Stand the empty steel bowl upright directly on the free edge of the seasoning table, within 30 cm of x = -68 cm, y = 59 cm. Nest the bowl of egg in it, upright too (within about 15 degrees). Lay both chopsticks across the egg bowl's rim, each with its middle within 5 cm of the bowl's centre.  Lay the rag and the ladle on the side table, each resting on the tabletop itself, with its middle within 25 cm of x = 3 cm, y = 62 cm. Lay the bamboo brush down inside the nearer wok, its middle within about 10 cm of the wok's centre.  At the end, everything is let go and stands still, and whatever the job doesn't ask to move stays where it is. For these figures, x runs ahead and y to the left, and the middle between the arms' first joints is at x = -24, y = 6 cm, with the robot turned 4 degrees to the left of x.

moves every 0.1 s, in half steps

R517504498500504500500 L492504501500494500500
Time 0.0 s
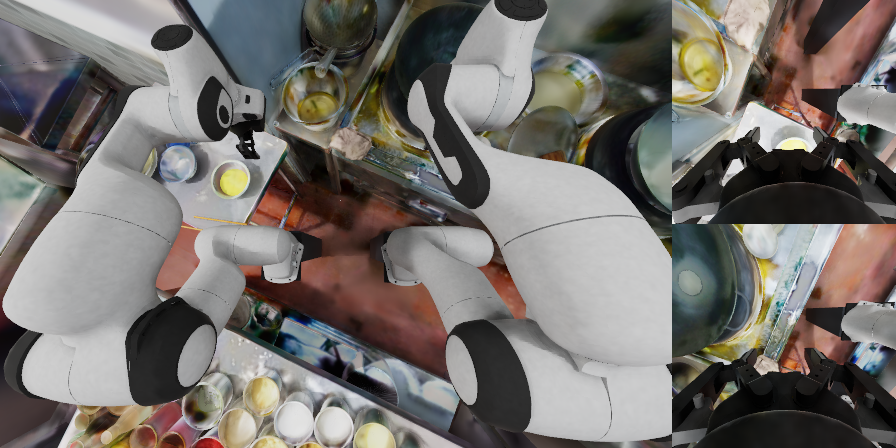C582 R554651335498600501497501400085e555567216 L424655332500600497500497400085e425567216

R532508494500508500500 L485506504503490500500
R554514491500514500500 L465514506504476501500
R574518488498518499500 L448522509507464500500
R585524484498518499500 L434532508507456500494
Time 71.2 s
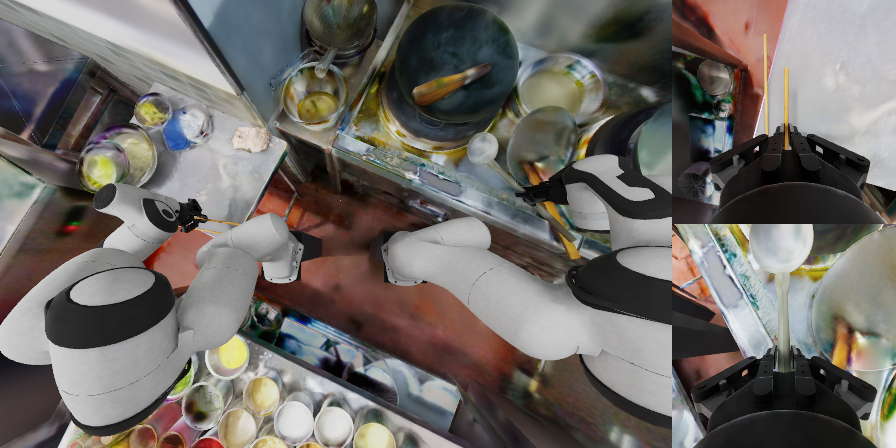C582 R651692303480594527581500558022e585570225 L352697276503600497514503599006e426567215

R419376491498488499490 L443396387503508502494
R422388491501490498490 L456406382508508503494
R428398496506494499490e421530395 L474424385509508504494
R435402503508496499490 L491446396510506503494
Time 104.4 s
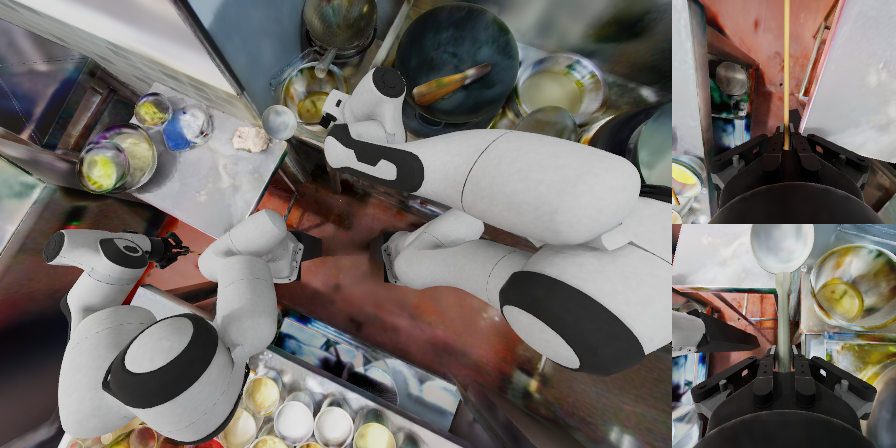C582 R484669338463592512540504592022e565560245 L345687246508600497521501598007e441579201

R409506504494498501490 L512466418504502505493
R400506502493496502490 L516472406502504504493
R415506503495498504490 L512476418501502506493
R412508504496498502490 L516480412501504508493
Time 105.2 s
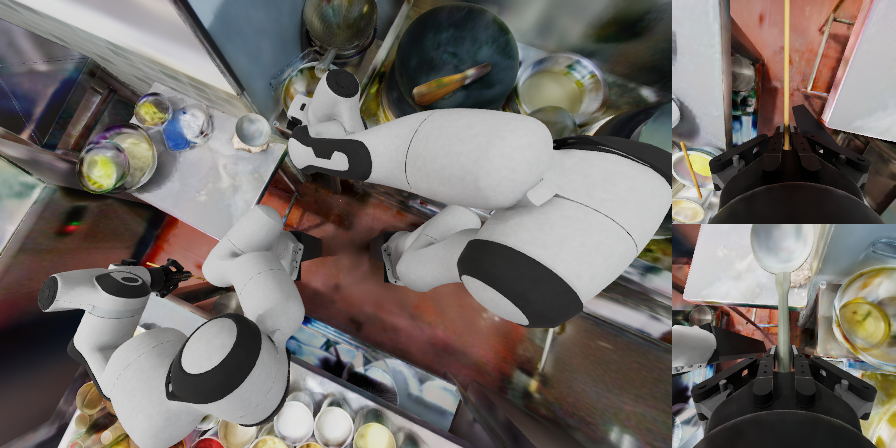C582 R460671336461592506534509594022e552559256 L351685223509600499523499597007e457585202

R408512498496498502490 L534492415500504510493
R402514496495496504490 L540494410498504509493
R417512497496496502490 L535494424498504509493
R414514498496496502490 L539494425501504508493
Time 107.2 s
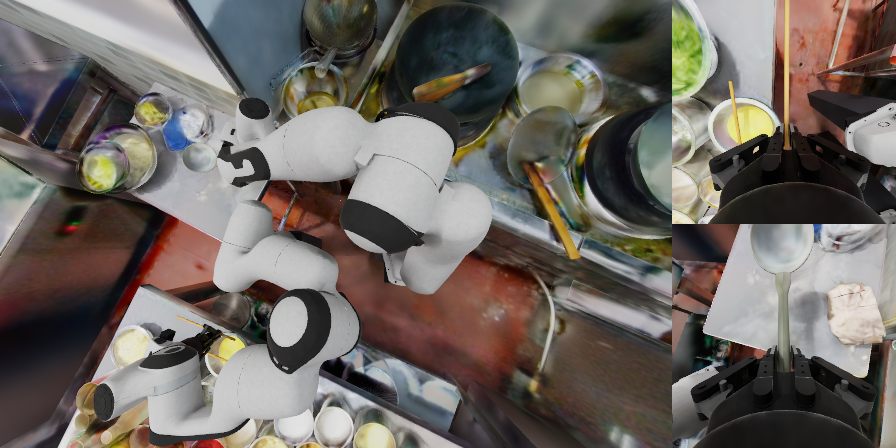C582 R404687325457590492519518596022e514574275 L381691172506600501531498595007e485599215

R413522489494498501490 L547498415497502508493
R405524486494496501490 L550500407495502506493
R418518488 L542498421496502505493
R417522487496496499490 L542510424498502506493
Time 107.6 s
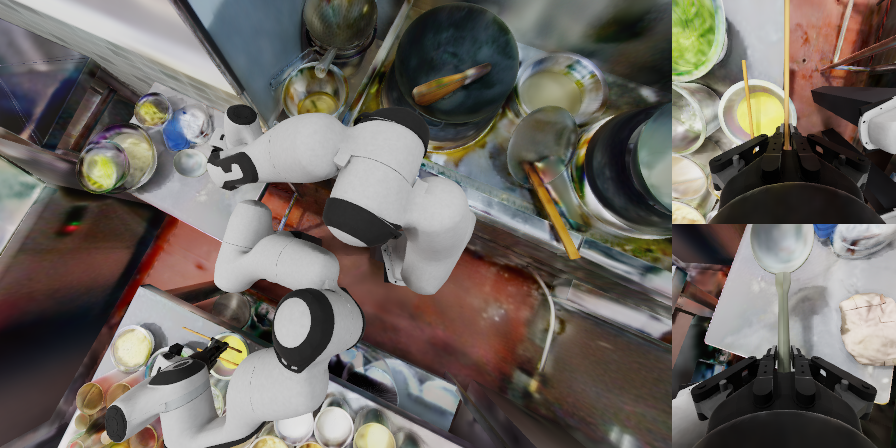C582 R393691322455589489517521596022e507580278 L387692161506600500533498595007e487601215

R414526488496496499490 L541522426498502506493
R408530486496494499490 L545532421498502506493
R423524489497494498490 L532526434497502508493
R432534494 L516530452497502508493
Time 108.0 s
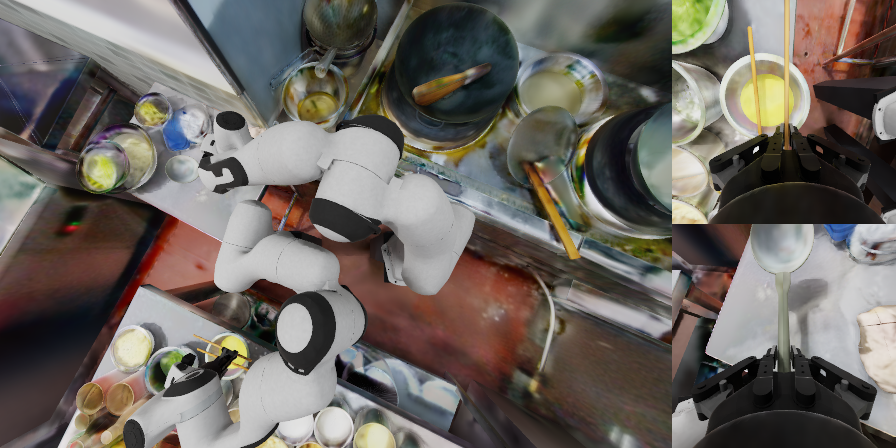C582 R382696319455588485515524596022e500587280 L394697153507600501533497594007e487603215

R442542497500496497490 L499534469496500509493e515544486
R459554501 L488534479496500509493
R469562504 L486532482496500509493
R480558507 L489518482495500506493
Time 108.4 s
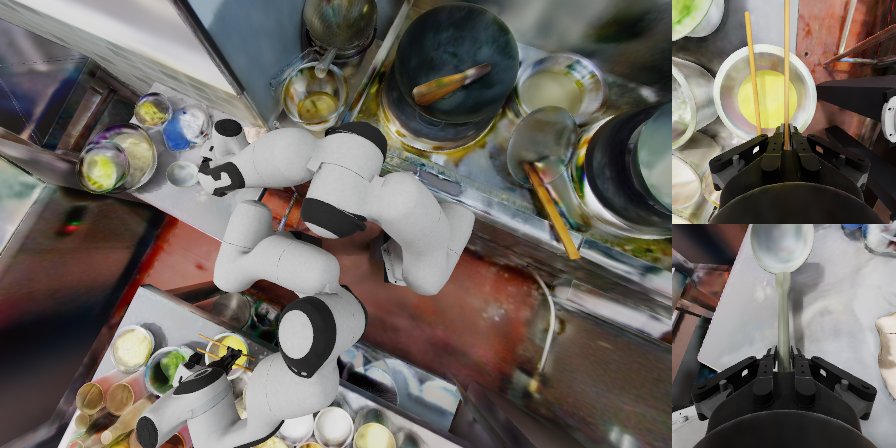C582 R377704317455588484514525596022e495594282 L395702152506600502534497594007e488605214

R486548509e483538522 L490508480495500506493
R487526510e491524518 L490500480494500508493
R488506509 L491498478492498507493
R492492511503498500520 L491498478494498508514
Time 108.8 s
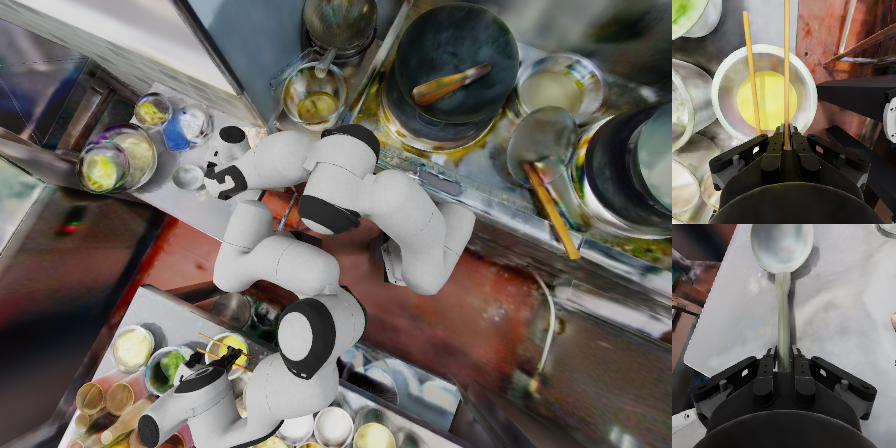C582 R376711317456588484514525596022e493598284 L395703152506600501535497594007e488605213

R493486512503498500520 L493498480495498506511
R494486511501498498520 L492498484497498508511
R497492508501500498512 L493500490498498506500
R506502502 L494502498
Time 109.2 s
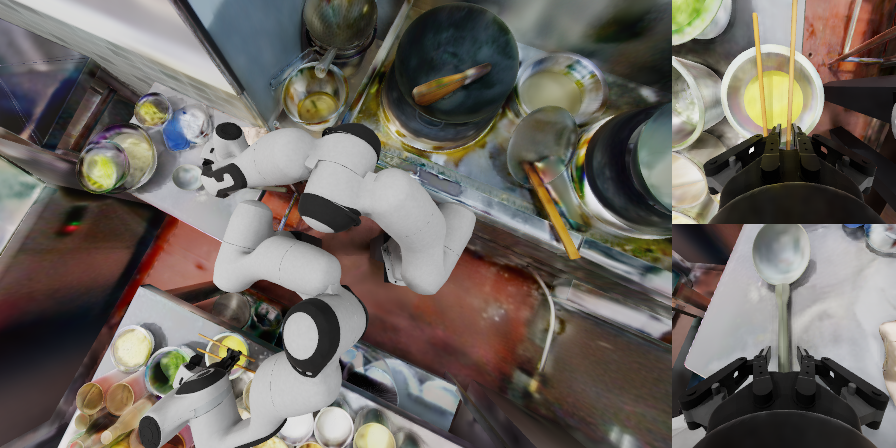C582 R374707319454588485513523596042e493598284 L394702149503600499535500594018e489608213

R511510496 L496502502
R510512493
R509510494 L505498504
R507508498 L509498502
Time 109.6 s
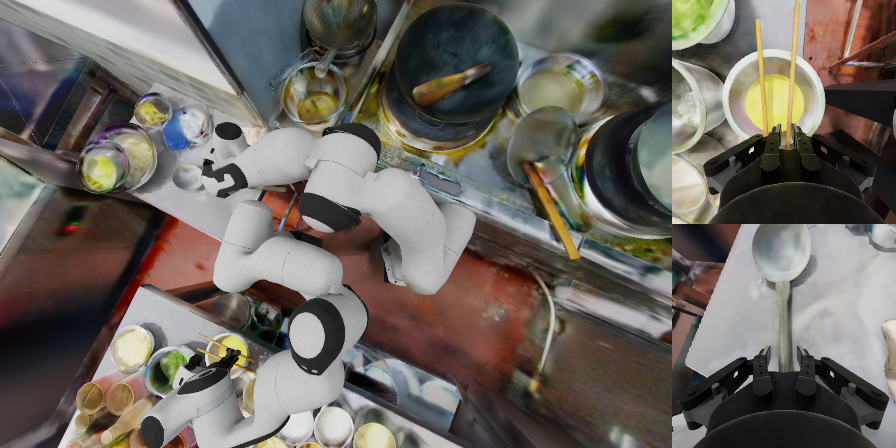C582 R375708319456588484513524596042e493598284 L393703150501600499534500594018e490610213

R506506499 L507496500
R503504500 L507496500
R508490503 L506482499
R512476507 L503468500
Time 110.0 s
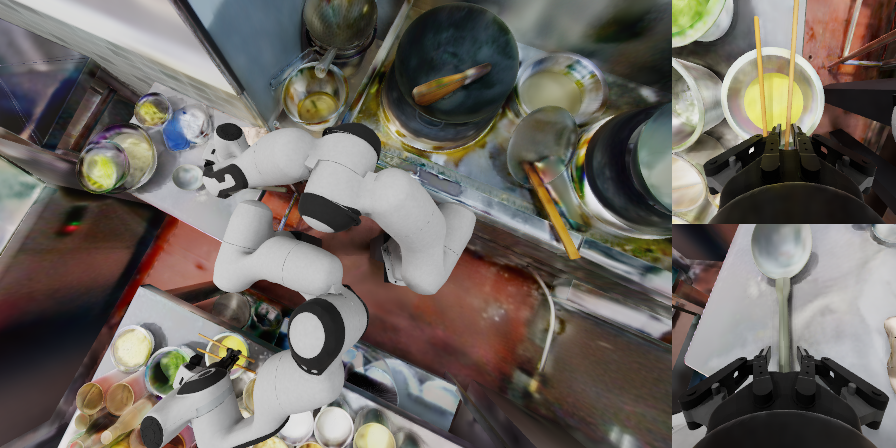C582 R375709318456588484513524596042e494597284 L393702150502600499534500594018e490610213

R530438513 L503428500
R550402517 L503392502
R556390515 L505394506
R560392510 L505412506
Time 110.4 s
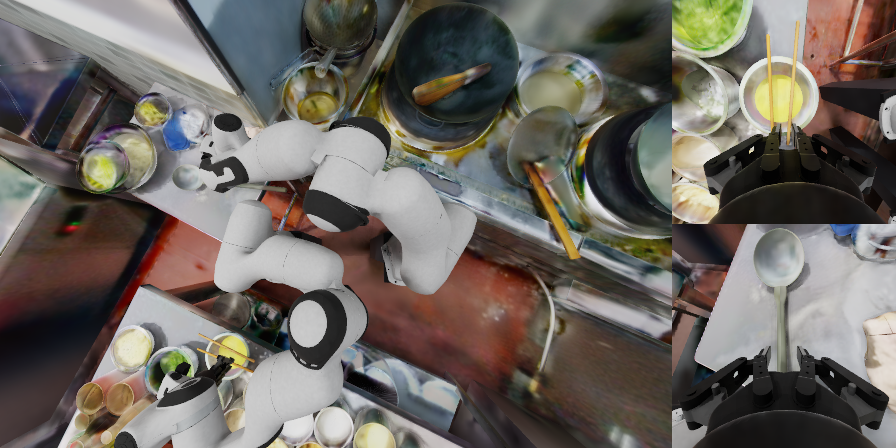C582 R378699322455588485514524596042e498592284 L393689148503600496533503594018e490607215

R552418504 L506452509506502502500
R541448499 L506482512509504502500
R531472496 L505498514509504502500e493478510
R524482495 L504502515509504502500
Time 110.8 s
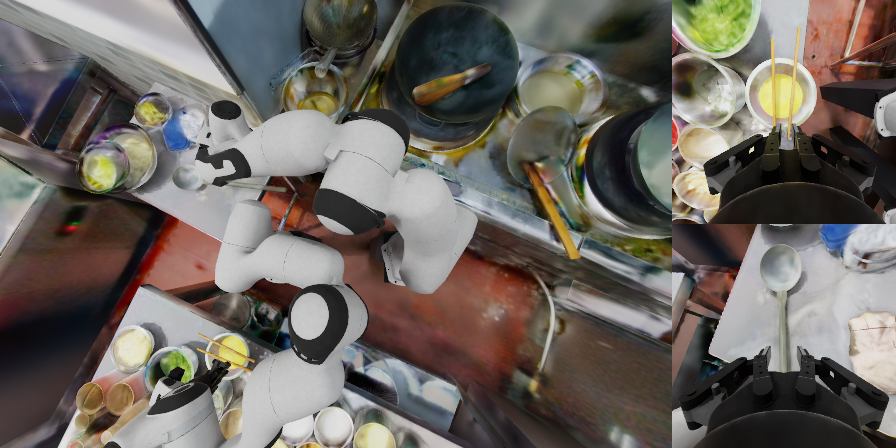C582 R383691322455588485514524596042e503585282 L393685148503600496532503595018e490606217

R520486497 L502502514509504502500
R516486499 L503502512509506502500
R513486500 L504500508506504499500
R513486500 L503500502
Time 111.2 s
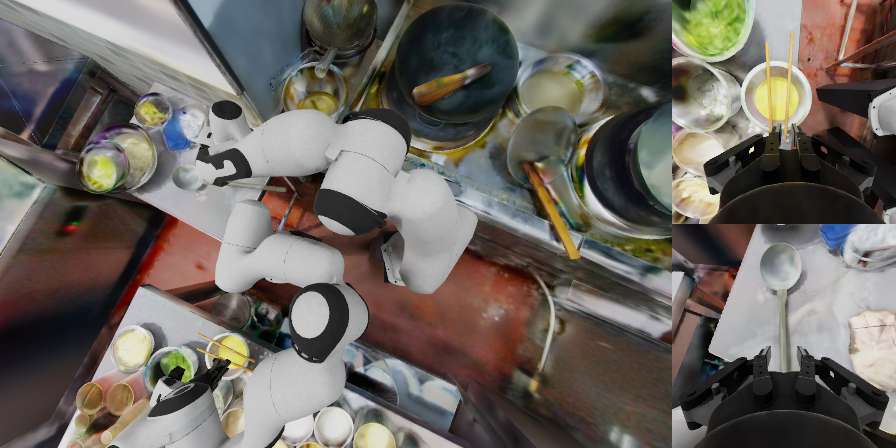C582 R384691322455588485514524596042e503585282 L393685150502600499534500594018e490606217

R511486498
R511488498
R511488498 L498500496
R508490499
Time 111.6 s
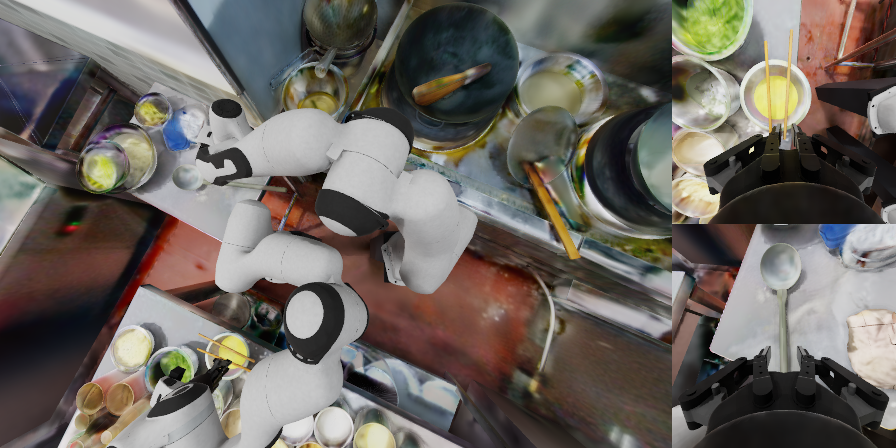C582 R385689322456588485514524596042e504584282 L394685150503600499534500594018e489604218

R504496498
hold
R497504498
R496504499
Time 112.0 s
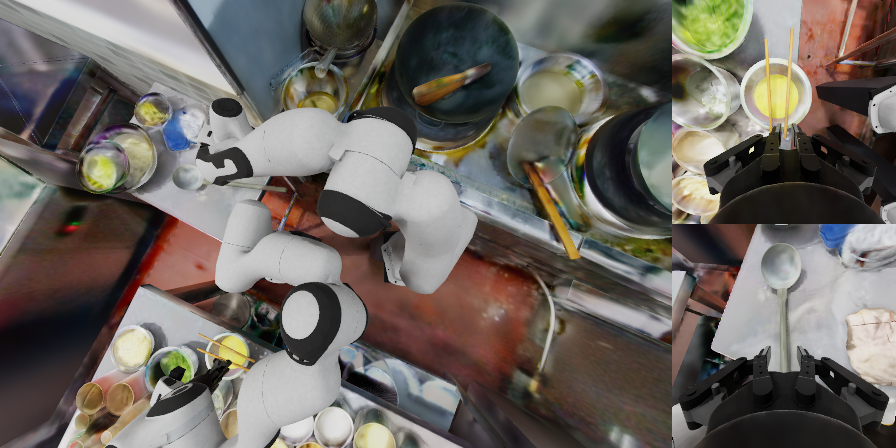C582 R386689322456589485514524596042e505583281 L394685150504600499534500594018e489602218

R496504499
R494502501
R494502501
R494502501
R496502502
R496502502
R496502502
R496502502
R496502502
R496502502
R494502501
R494502501
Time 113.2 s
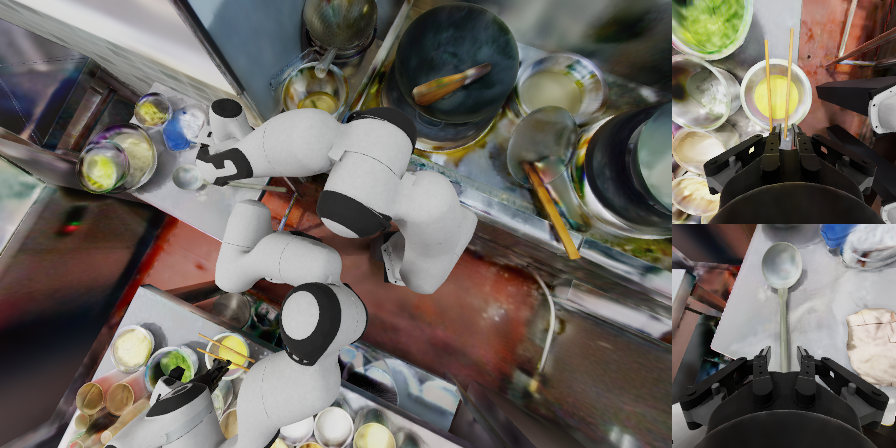C582 R386689322456589485513523596042e505583281 L394685150504600499534500594018e489602218

R494502501
R494502501
R496500502
R496500502
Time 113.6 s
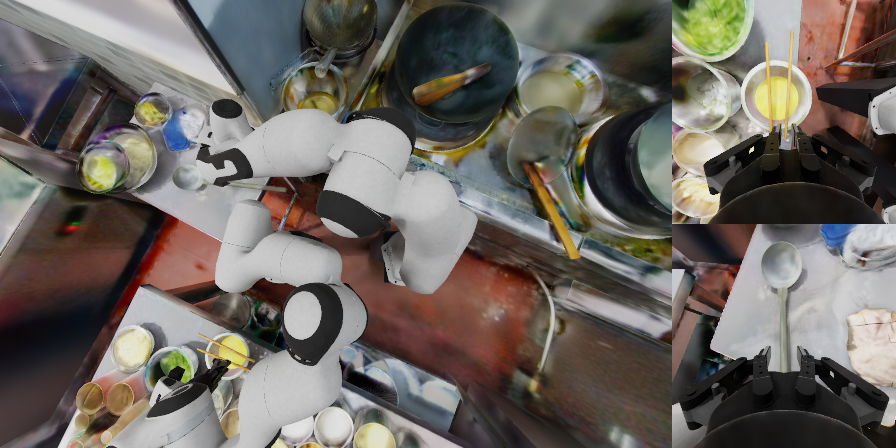C582 R386689322456589485513523596042e505583281 L393685150503600499534500594018e489603218

R496498502
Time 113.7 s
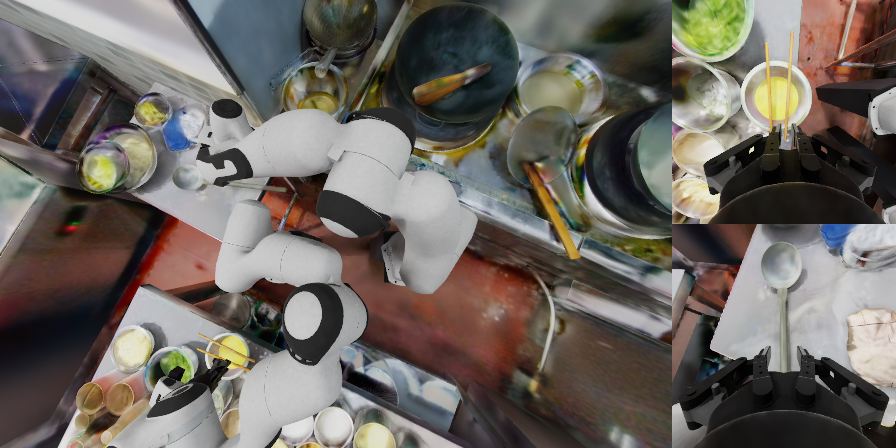C582 R386689322456589485513523596042e505583281 L393685150502600499534500594018e489603218

done
